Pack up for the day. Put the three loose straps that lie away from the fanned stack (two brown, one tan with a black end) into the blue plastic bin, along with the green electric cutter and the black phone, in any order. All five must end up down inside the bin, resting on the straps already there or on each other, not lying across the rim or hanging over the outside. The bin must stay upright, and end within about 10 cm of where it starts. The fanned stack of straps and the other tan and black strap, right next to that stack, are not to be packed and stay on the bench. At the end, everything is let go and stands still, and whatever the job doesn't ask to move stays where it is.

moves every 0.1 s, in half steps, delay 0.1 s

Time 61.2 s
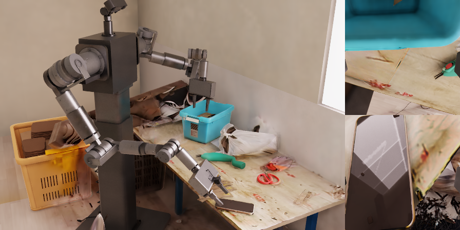C520 R555718595570568478464507407080e427679636 L539679762494600493578501437080e538625842

R505496502
hold
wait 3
R502506499501500504500e510494498
R510520498504500516500e538480488
R518530498506498530500e572460476
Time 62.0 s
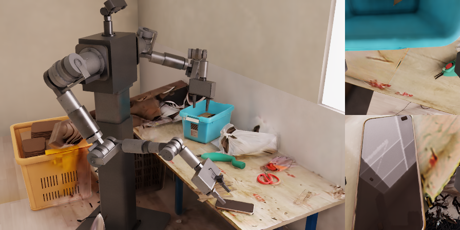C520 R557719596567571479464506407080e432676635 L539679762494600493578501437080e538625842

R521524499510496539500e595440468
R515508505511496543500e605424466
R509488512511494543500e603414467
R501472515510494539500e590412472
R498464513507496531500e568424477
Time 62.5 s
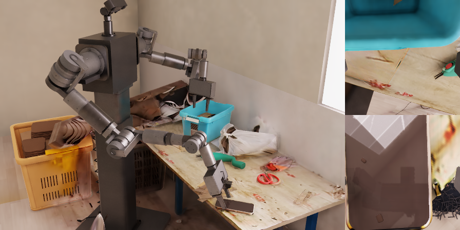C520 R557725597536593489466502406080e453661628 L539679762494600493578500437080e538625842

R499470509502496518500e542450487
R503482503500498506500e516480496
R503494501
hold
hold
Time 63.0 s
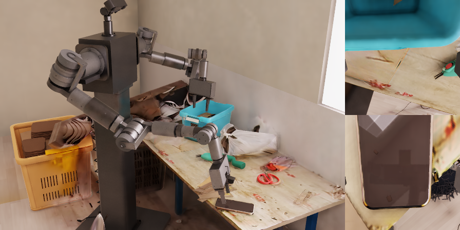C520 R557720599524597492468500405080e461652626 L539679762494600493578500437080e538625842

hold
R497514503e496506501
R493538509500496500500e489514504
R491544512e487516505
R493526509e492510503
R497506503
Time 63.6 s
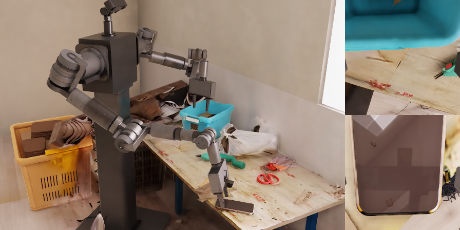C520 R555726601524597492469500405080e460653626 L539679762494600493578500437080e538625842

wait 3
R500502500
R500504500500498500500
R500506500
R500508500
R500508500
R500506500
